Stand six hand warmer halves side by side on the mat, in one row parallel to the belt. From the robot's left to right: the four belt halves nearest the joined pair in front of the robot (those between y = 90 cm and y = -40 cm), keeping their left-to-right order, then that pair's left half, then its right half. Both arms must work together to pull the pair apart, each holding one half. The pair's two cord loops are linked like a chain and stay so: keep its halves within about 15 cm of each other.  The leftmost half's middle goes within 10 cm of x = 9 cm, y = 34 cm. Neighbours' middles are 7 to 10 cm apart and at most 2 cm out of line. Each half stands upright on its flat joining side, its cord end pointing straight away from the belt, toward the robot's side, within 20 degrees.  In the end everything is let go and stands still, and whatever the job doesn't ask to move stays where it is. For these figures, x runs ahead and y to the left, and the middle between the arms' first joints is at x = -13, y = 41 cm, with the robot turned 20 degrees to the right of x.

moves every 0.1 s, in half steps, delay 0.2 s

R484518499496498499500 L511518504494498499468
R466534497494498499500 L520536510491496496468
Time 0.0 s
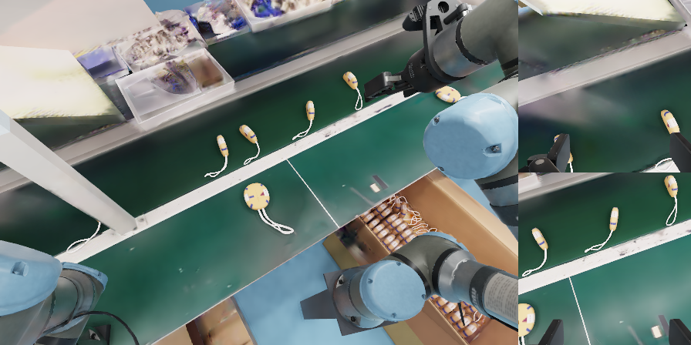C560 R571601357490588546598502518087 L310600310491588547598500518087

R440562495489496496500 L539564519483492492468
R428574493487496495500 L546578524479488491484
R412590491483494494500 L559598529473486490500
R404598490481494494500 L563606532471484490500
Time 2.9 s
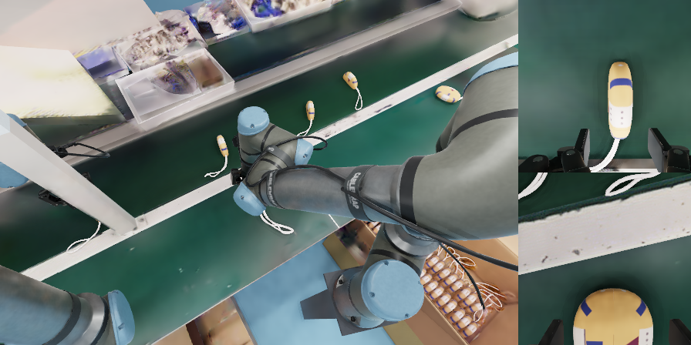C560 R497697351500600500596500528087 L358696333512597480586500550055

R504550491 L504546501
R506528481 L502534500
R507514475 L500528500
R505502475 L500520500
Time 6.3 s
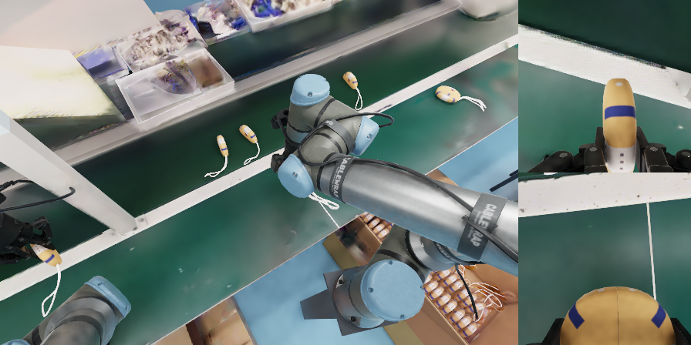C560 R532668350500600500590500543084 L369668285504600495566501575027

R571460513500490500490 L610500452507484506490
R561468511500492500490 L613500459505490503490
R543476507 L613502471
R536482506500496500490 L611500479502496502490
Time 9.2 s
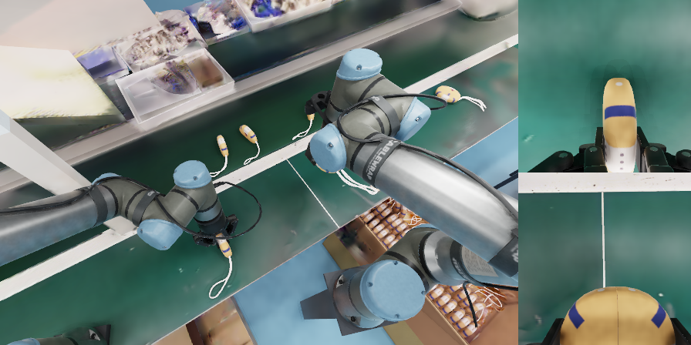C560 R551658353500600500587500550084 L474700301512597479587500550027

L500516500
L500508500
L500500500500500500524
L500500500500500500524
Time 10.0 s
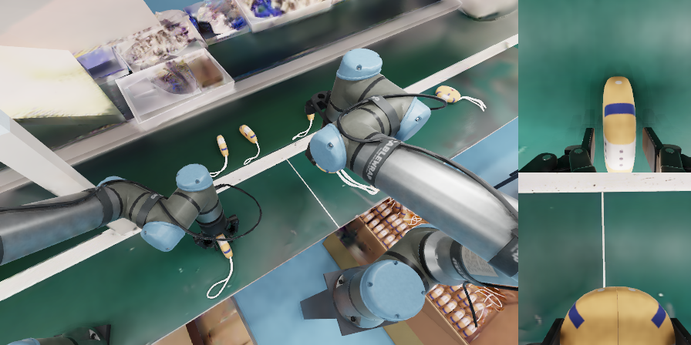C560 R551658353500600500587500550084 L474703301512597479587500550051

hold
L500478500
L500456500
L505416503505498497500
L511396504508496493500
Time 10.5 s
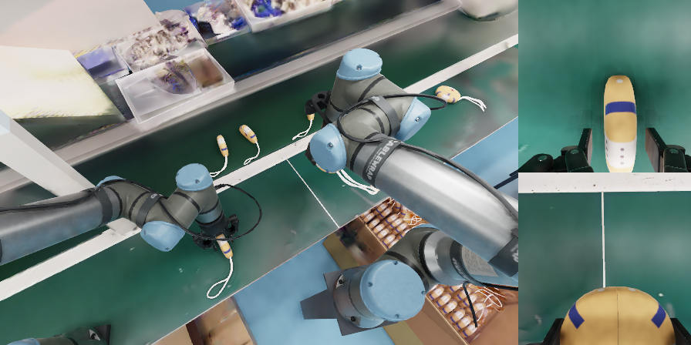C560 R551658353500600500587500550084 L474698301512597479587500550051

L541384511522488482500
L564388518534482475500
L583404522548476467500
L585420522550476466500
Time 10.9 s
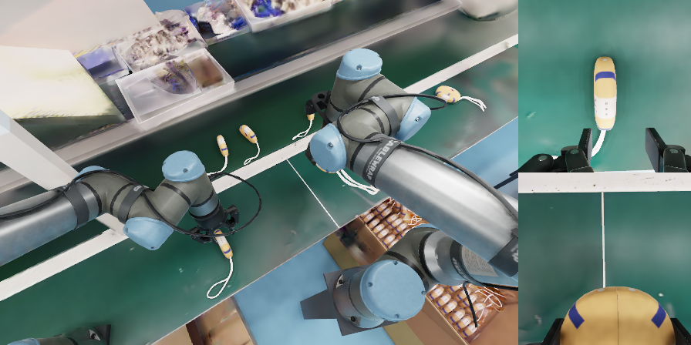C560 R551658353500600500587500550084 L480681303522597491583486554051

L590434521551474464500
L589436523549474463500
L590442527551474464500
L587450531550474466500
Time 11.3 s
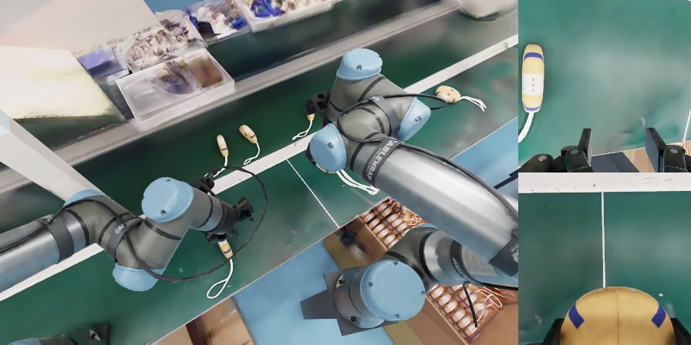C560 R551658353500600500587500550084 L498665308543585531564447556051

L589458535550474466500
L590462538549474463500
L593470544549476463500
L592476546551474464500
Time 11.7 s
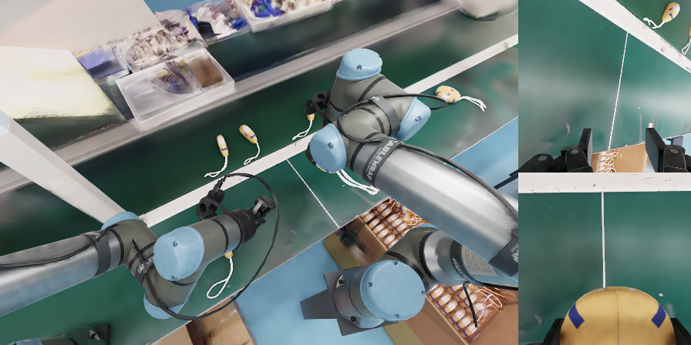C560 R551658353500600500587500550084 L515657315552558563540419542051

L593484551551474464500
L593488551551474464500
L582492548544478468500
L573494540538480473500
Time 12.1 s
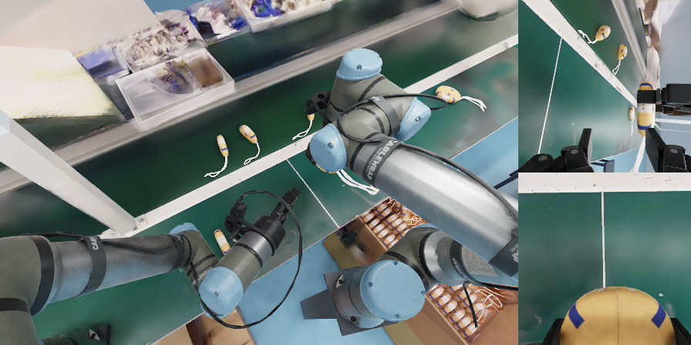C560 R551658353500600500587500550084 L530654323550526582516404521051

L551496529527486481500
L539498521521490486500
L516500510509494494500
L509500504
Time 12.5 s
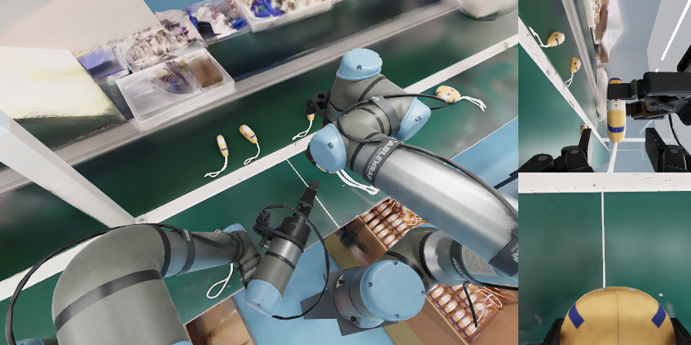C560 R551658353500600500587500550084 L540652329543502590501400502051

hold
hold
hold
hold
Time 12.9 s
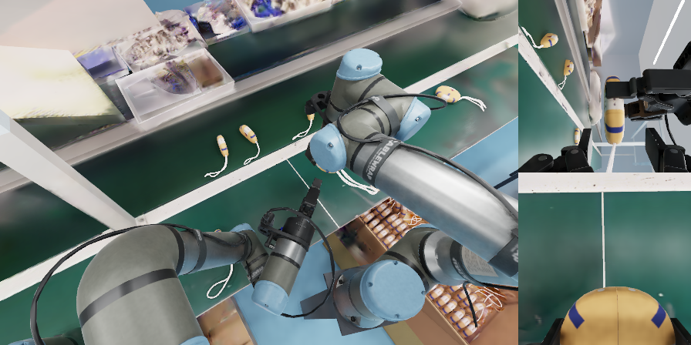C560 R551658353500600500587500550084 L541653330542500591501400500051

L508498518
L516500538
L526502561
L531506568
L529506565
L527506557
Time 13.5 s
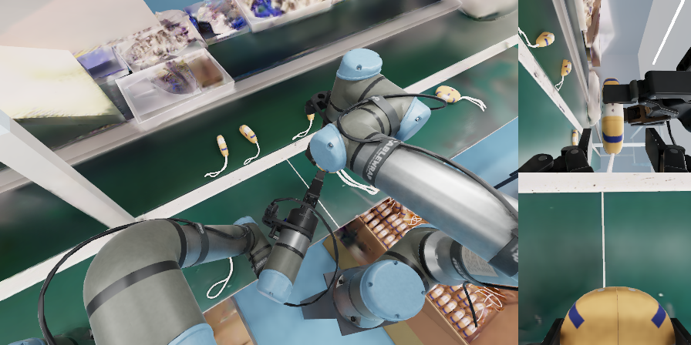C560 R551658353500600500587500550084 L546652340542500591500400500051

L518506541
L514504532
L506506518
L504506509
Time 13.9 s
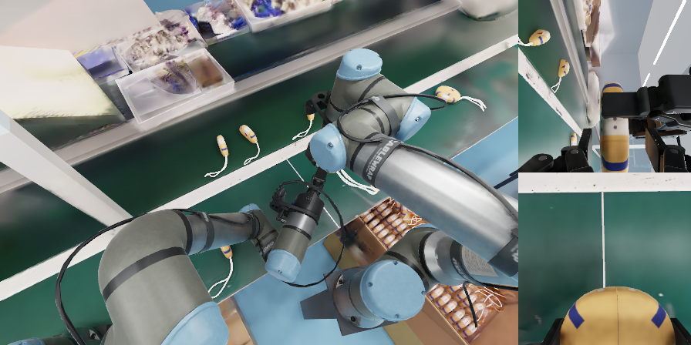C560 R551658353500600500587500550084 L550652347542500591500400500051

L500506502500500500460
L500504500500500500460
L500504500500500500460
L500504500500500500466
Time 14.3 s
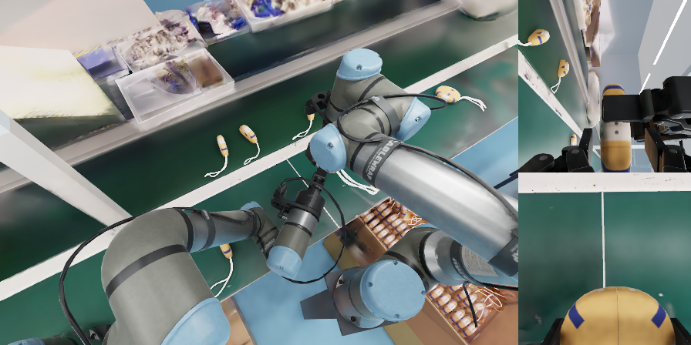C560 R551658353500600500587500550084 L550652348542500591500400500035

L500498500500500500475
L500498500500500500475
L500498500500500500475
hold
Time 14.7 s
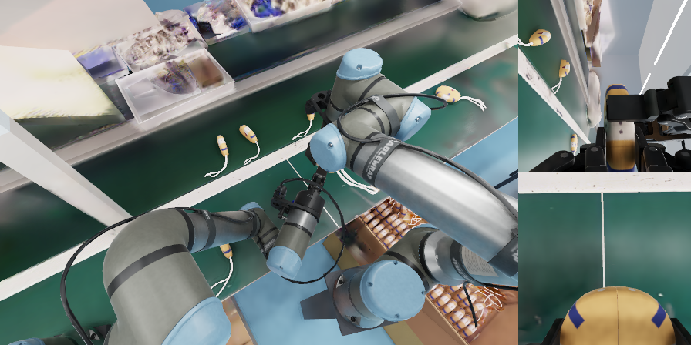C560 R551658353500600500587500550084 L550653348542500591500400500026

R498500500500500500514
hold
R494488511
R487476522
R486462536492496509500
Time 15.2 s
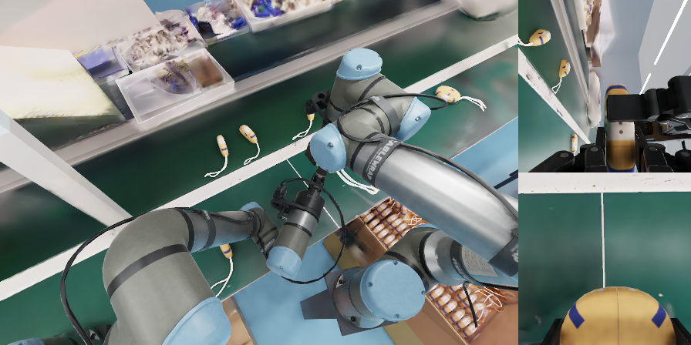C560 R550658353500600500587500550087 L550653348542500591500400500026

R490460539482492517500
R502464537469486530500
R510470531461484537500
R519478525454482541500
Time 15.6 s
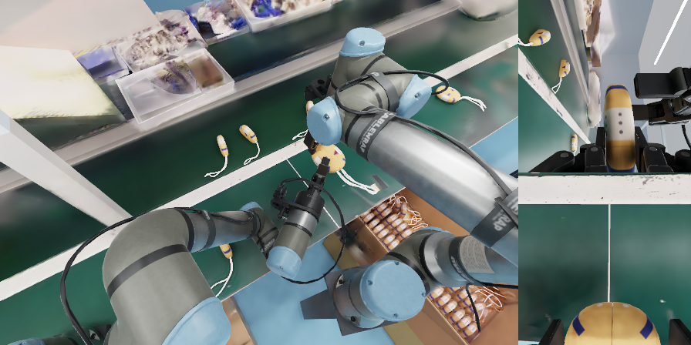C560 R549650361488598486583518554087 L550653348542500591500400500026

R522482523452480543500
R523490517452480545500
R523494515452480545500
R524500511452480545465
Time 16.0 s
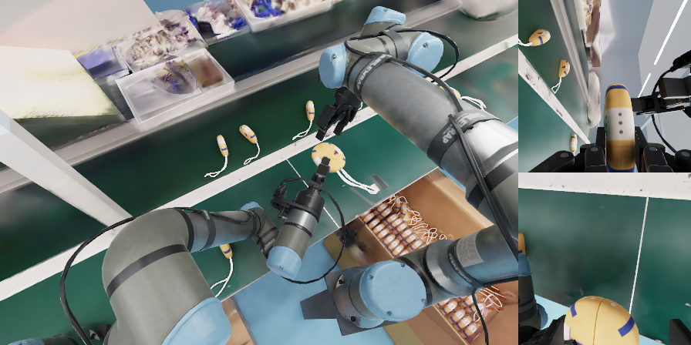C560 R553647364466583455566555552087 L550653348542500591500400500026

R524502513452480545465
R525508509452480545466
R525510507452480545481
R526516503452480545500
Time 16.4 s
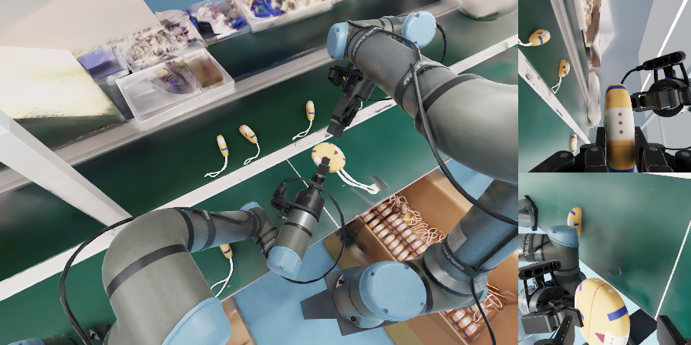C560 R557648366454552428540584536054 L550653348542500591500400500026

R526518503452482545500
R522520501457482540500
R522520501461484537500
R516516499472488527500
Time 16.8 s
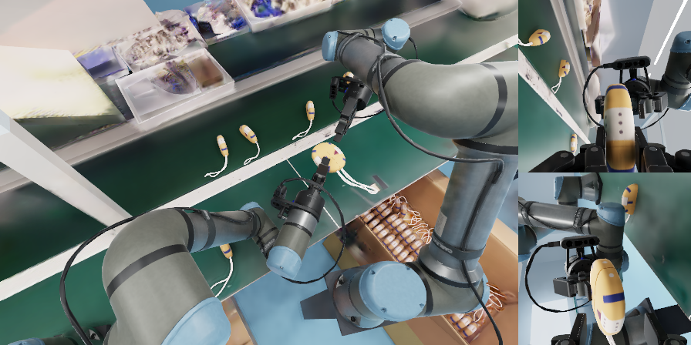C560 R561651366454516412511599512052 L550653348542500591500400500026

R512512501479492520500
R506504499490496508500
hold
hold
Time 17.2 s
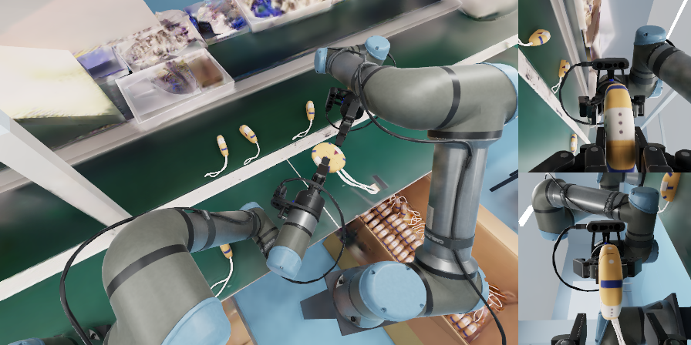C560 R563653366457500410500600500052 L550653348542500591500400500026

hold
R491498484
R484496468
R474496447
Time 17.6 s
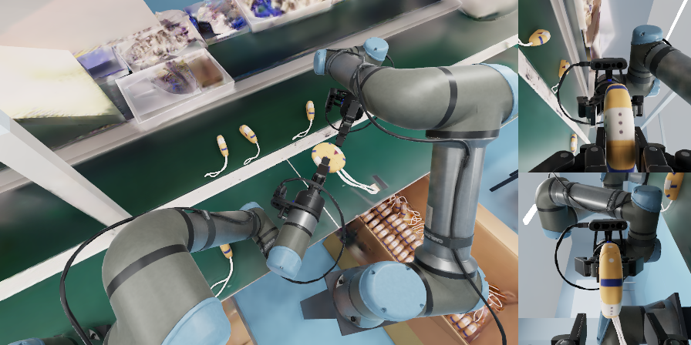C560 R563653366458500409500600500052 L550653348542500591500400500026

R472496441
R473498443
R477498452
R483498466
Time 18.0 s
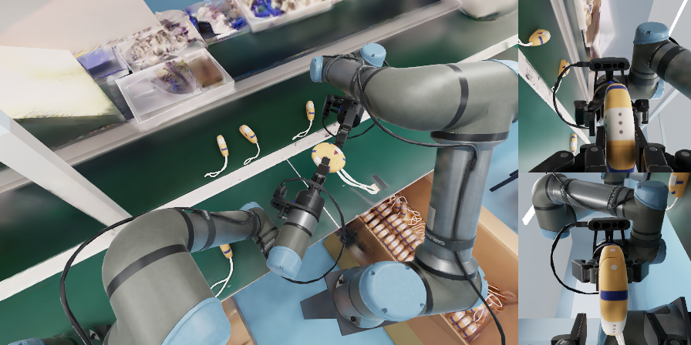C560 R558652355458500409500600500052 L550653348542500591500400500026

R487498473
R493498486
R497500495
R500500500500500500460
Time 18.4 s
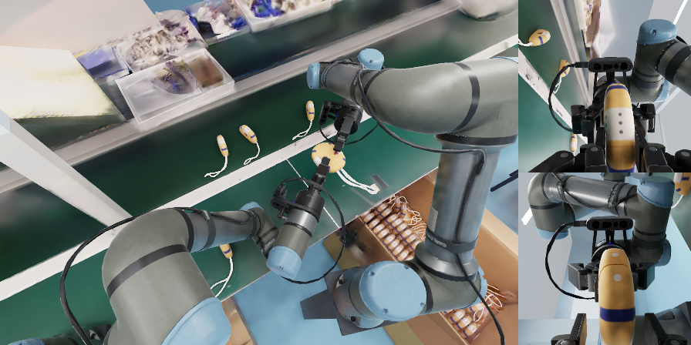C560 R556652350458500409500600500052 L550653348542500591500400500026

R500500500500500500460
R500500500500500500460
R500500500500500500463
R500500500500500500473
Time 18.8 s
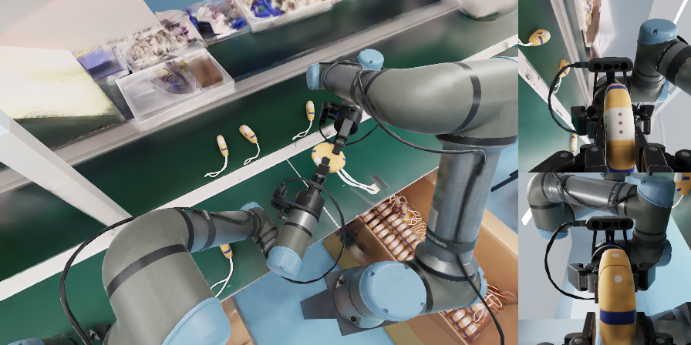C560 R556652350458500409500600500027 L550653348542500591500400500026

R500500500500500500473
R505500503500500500473 L495500497
R511500506 L489500494
R516500510 L484500490
R518500510 L484500490
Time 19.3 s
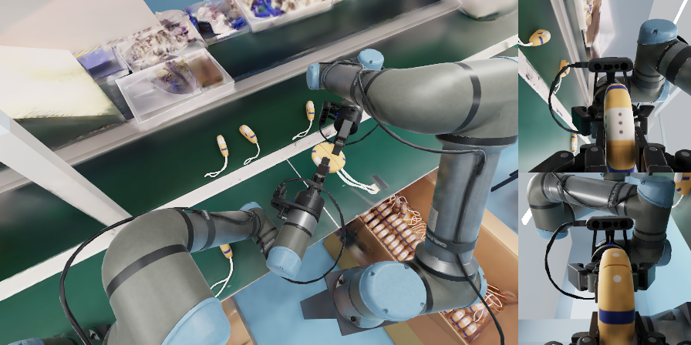C560 R556652351458500409500600500027 L549653347542500591500400500026

R518500510 L484500490
R516500510 L484500490
R509500506 L491500494
R505500503 L496500499
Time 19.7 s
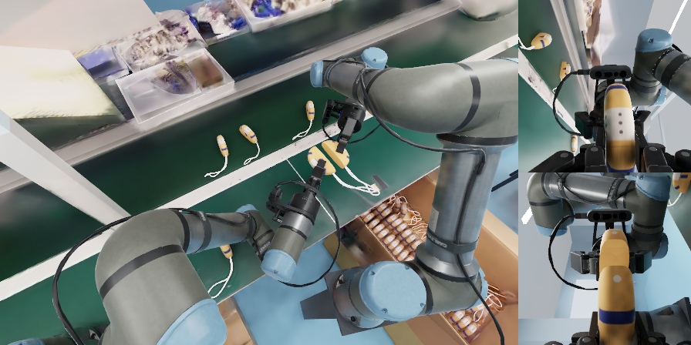C560 R560652353458500409500600500027 L546653346542500591500400500026

hold
hold
hold
hold
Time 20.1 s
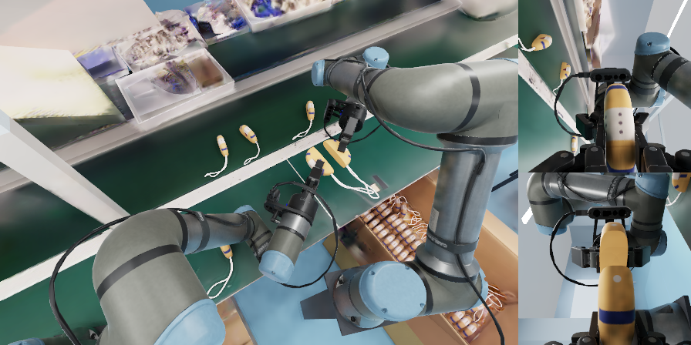C560 R560652353458500409501600500027 L546653346542501591501400500026

R500508500506500491490 L502510498494500509490
R502516500512500480490 L502518498488500520490
R504528499522500464490 L503530497480500537490
R507536497526500454490 L505534497474500546490
R507544497532500445490 L505542495470500555490
R507546497535500442490 L503546495467500558490
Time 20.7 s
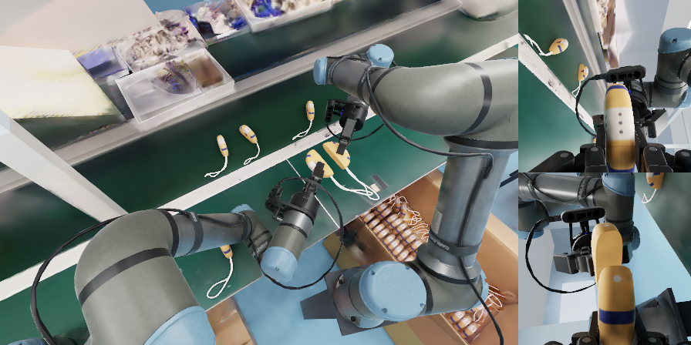C560 R561657353459518410519597511027 L546658345540518590520403511026

R508546500536500438490 L503548495464502562490
R508546500536500438490 L503546497465500560490
R508548500536500438490 L505544495465500560490
R508548500536500438490 L503548495467500560490
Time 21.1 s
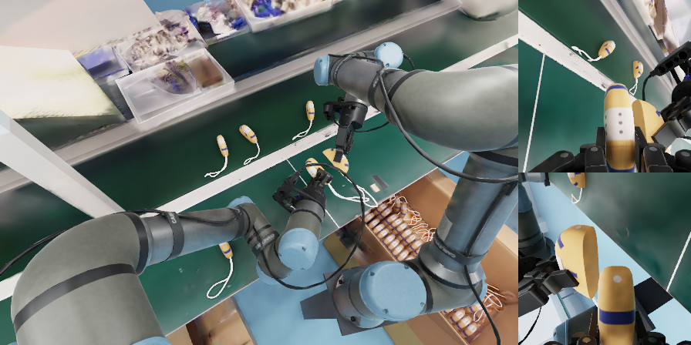C560 R562666353473550418554579530027 L547667345527551581554422531026

R510550500536500438490 L503550495464500562490
R510552500536500438490 L503552495464500562490
R510562500535500440490 L503566495464500562490
R510570500535500440490 L503574495467500560490
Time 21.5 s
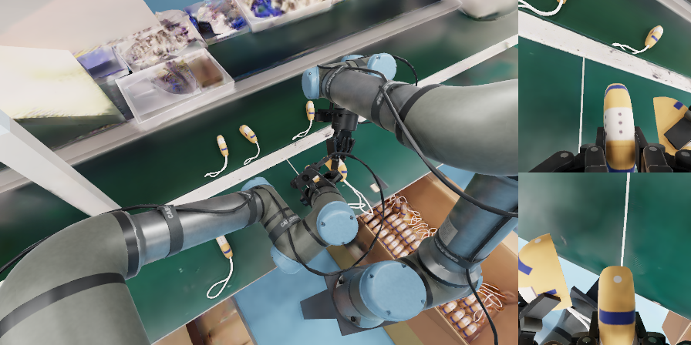C560 R565677353502576435580538546027 L547677344498576565580462547026

R508580500529498449490 L501586496471500551490
R506584499525498458490 L501592494477500542490
R502574500515500479490 L501580496487500524490
R500560500506500489490 L500564498493500513490
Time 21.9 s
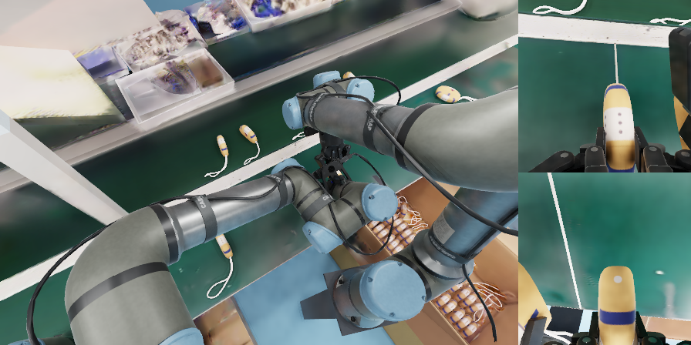C560 R566691353527582449586503550027 L548691343474582551586496550026

R500532500 L500536500
R500514500 L500518500
L500506500
L498506498
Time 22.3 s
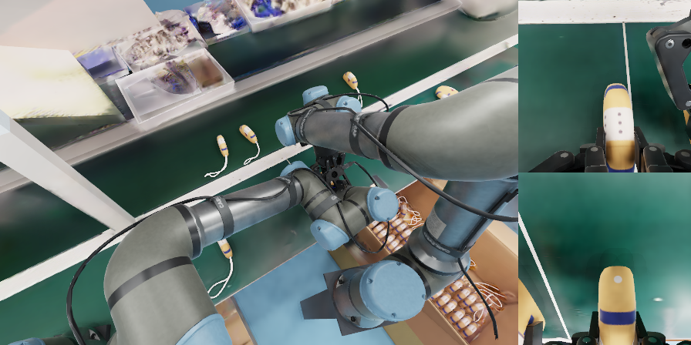C560 R566697353529582450586500550027 L548697343471582550587500550026

L498506498
L498506498
hold
hold
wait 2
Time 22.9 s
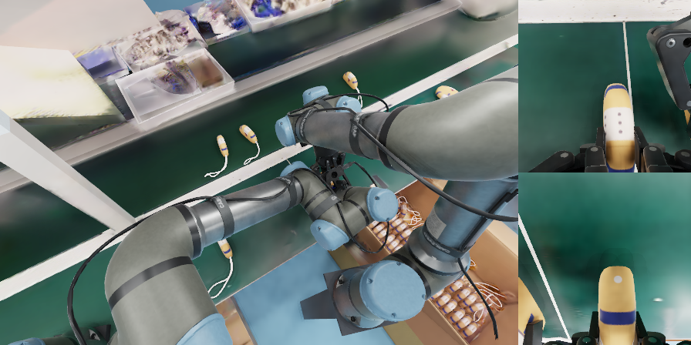C560 R566697353529582450586500550027 L548698343471582549587501550026

R500510500 L500510500
R500520498 L500520500
R500524498 L498524500
R501520496 L498520500
R500512498 L498510502
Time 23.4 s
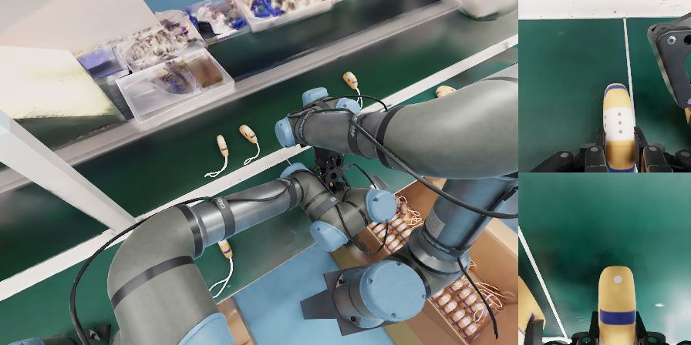C560 R566699353529582450586500550027 L548700343471582549587501550026

R500506498 L500504502
R500500500500500500514 L500500502500500500516
R500500500500500500514 L500500500500500500516
R500500500500500500514 L500498500500500500516
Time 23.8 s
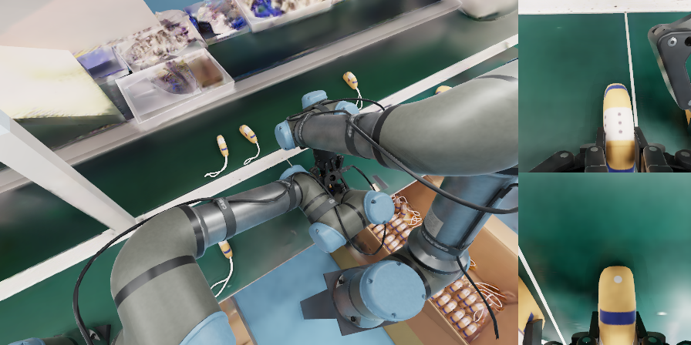C560 R566701353529582450586500550027 L547702343471582549587501550026

R500500500500500500509 L500498502500500500510
hold
hold
hold
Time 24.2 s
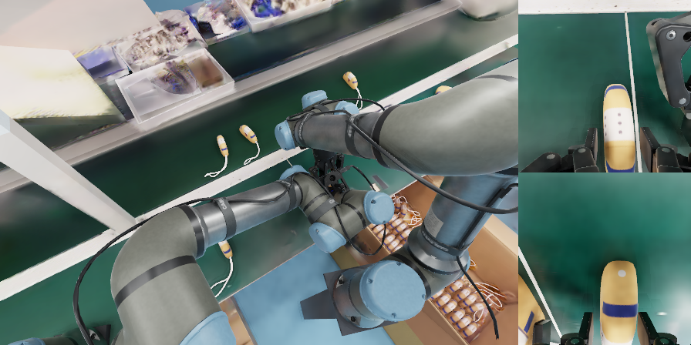C560 R566701353529582450586500550041 L547702343471582549587501550041

hold
R494482509 L506478489
R490462518 L513458478
R479432539502502500500 L515420456
R477418552 L512398443498500498500
R475420587510508502514 L468396432493500494540
R482434611515512505514 L427414431488500491540
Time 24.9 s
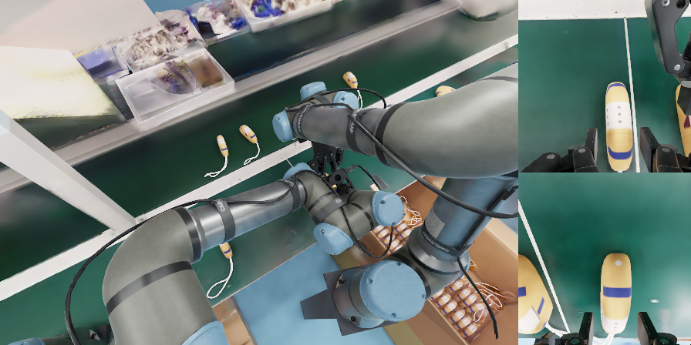C560 R562689361528582451587500550041 L549688335471583548587501550042

R492464635523518507514 L386434433484500488540
R497484638525520507500 L374442438484500488533
R500498643527522508500 L364452438482500488521
R502498642527522508500 L364452438482500490508
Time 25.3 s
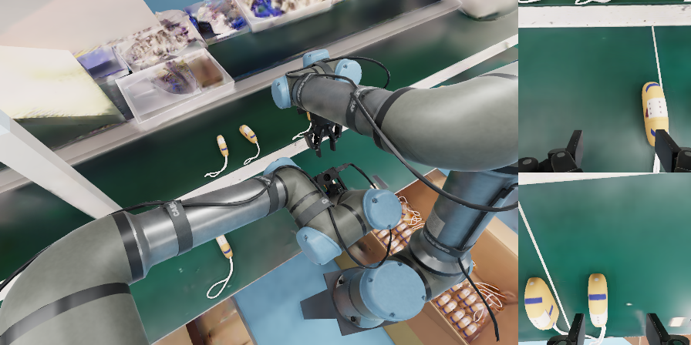C560 R560682381521589459591497541055 L532677324476588541587500550079

R502500644525522507500 L366456437482500488500
R500500643525522507500 L365458434484500488500
R498506643527522508500 L366464430484498488500
R496512642527522508500 L366468428482498490500
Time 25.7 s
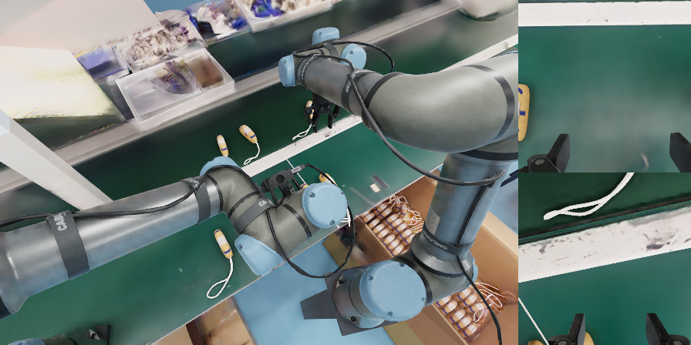C560 R560682411511596474596496526055 L504669311483594530586500550087

R494520642527524508500 L367472425482500490500
R495524640527522508500 L367476423482500488500
R494528623525520507500 L366480418482500488500
R495528607521516507500 L368482421482498488500
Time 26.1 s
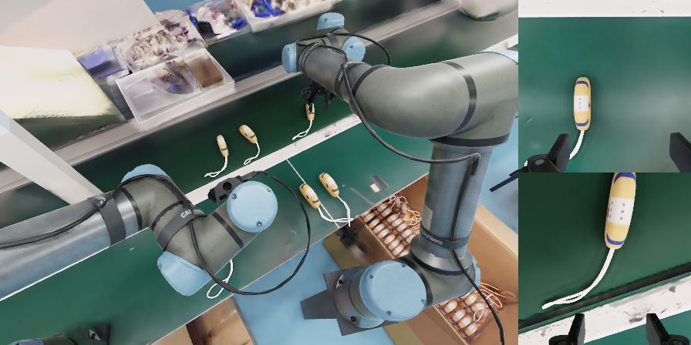C560 R559685434504599489599497513055 L483664299488597520586500550087

R496522577513514505500 L368482419482500490500
R498516557510510502500 L368482419482500490500
R498510526504506501500 L381484425484500490500
R501506513 L393488434486500491500
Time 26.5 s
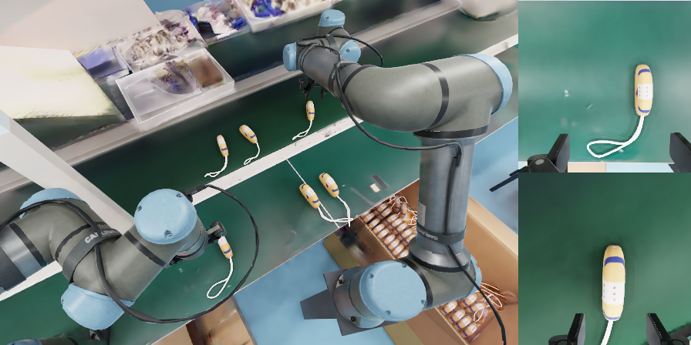C560 R558688450500600499600500504055 L458661284495600508586500551087

L423492451491500494500
L440492463493500494500
L471496482
L487498493
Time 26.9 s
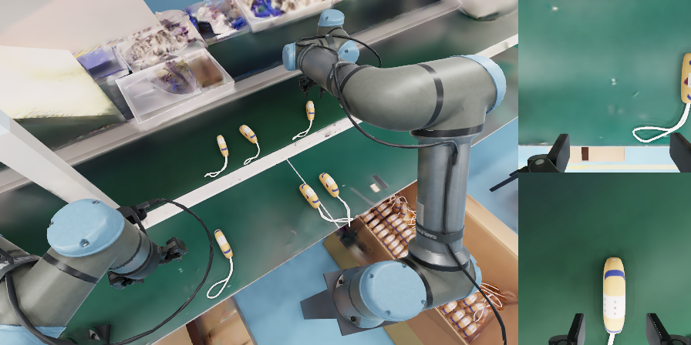C560 R558689451500600500600500503055 L441659274500600500586500551087

hold
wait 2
R501518496
R501536494
R502560492
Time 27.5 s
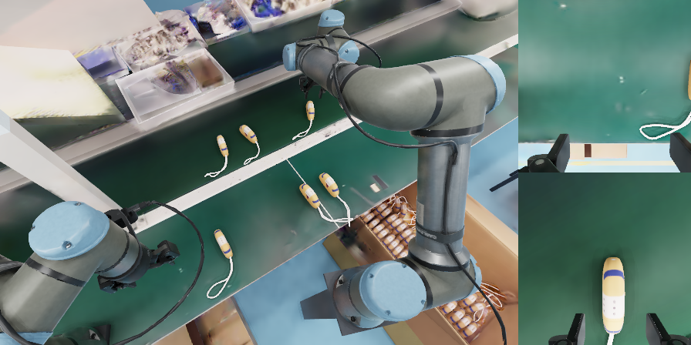C560 R558690451500600500600500503055 L441659273500600500586500551087

R502570492500502500500
R501566494
R500554498
R500538500
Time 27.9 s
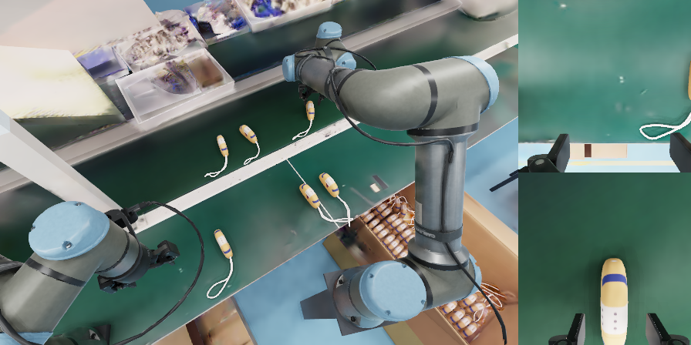C560 R559701450500600500600500502055 L441659273500600500586500551087

R500532498
R500516498
R500508500
R500500500500500500460
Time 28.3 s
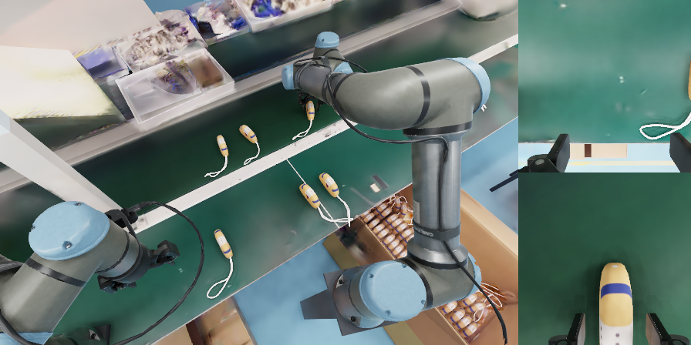C560 R559707450500600500600500502055 L441659273500600500586500551087

R500500500500500500460
R500500500500500500460
R500500500500500500461
R500500500500500500473
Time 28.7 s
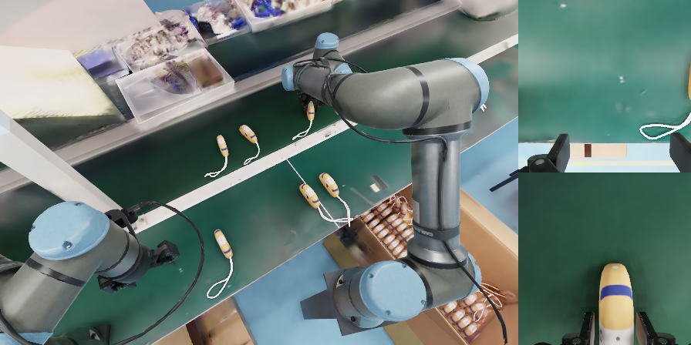C560 R559707450500600500600500502027 L441659273500600500586500551087

R500500500500500500473
R500476500500500500473
R500452500
R498408498
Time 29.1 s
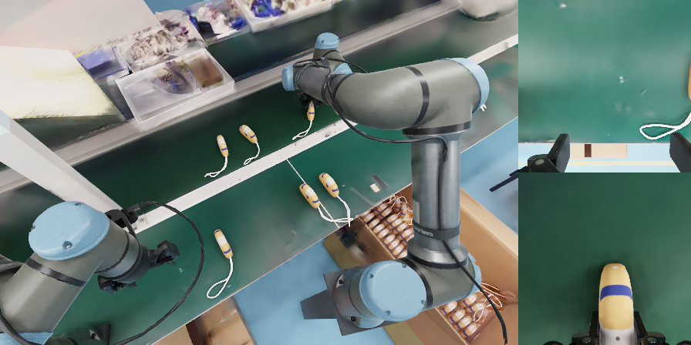C560 R559707450500600499600500502027 L441659273500600500586500551087

R497384495
R488378463502496500490
R480388432502492500490
R470428389502486500490
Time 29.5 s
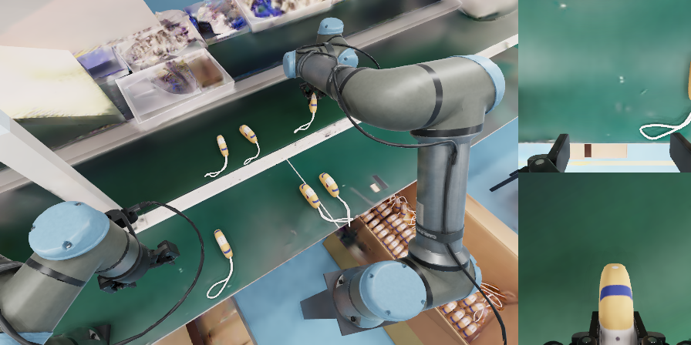C560 R558689448500600499600500502027 L441659273500600500586500551087

R466458372500484500490
R461488357500482500490
R459490356500482500490
R460496354502480500490
